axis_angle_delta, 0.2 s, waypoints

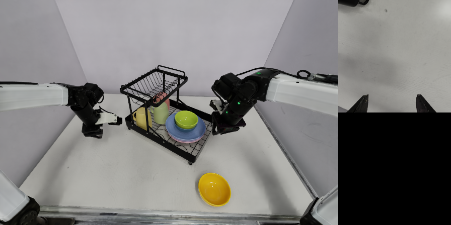R 288 -183 170, 18 15 -97, -25 96 10, 32. L 349 316 92, 25 1 -97, -95 -22 -24, 59. Camera -90 4 591, 76 0 -66, 2 -100 1

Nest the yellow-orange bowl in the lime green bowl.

right position: -4.1 -0.4 -1.0; rotation: -0.02 0.34 0.94 4.7; gripper: 3.2
left position: 0.0 0.0 0.0; rotation: 0.59 0.71 0.39 0.1; gripper: 6.0
